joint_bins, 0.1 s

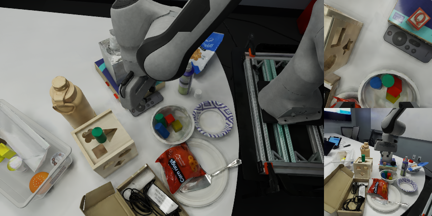R joints -6 9 12 -138 19 139 59, 467 80 194, -13 23 -97, -39 -91 -16, 41. Camera 410 420 777, 2 -45 -89, -100 -5 1

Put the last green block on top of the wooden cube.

128 136 129 127 132 137 124 142
